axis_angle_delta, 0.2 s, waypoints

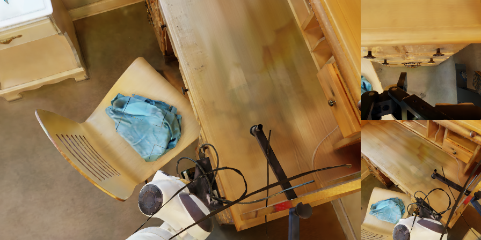R 358 -151 53, 0 -42 -91, -100 -1 0, 88. Camera 290 -54 1265, 24 -7 -97, -28 -96 0

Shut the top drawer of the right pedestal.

done
